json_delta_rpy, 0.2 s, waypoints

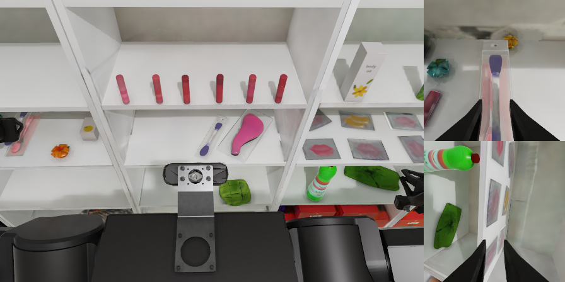R 283 -556 60, 91 19 -38, 37 8 92, 21. L 475 571 56, 79 3 -62, 4 -100 0, 33. Camera -144 -15 715, 65 -2 -76, -2 -100 1

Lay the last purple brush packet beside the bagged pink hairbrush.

{"right": {"position": {"x": 0.5, "y": 0.5, "z": 0.0}, "rotation": {"roll": -0.1, "pitch": -0.2, "yaw": 0.2}, "grip": 0.22}, "left": {"position": {"x": -29.8, "y": -12.3, "z": 1.3}, "rotation": {"roll": 0.4, "pitch": 0.0, "yaw": 0.3}, "grip": 0.22}}
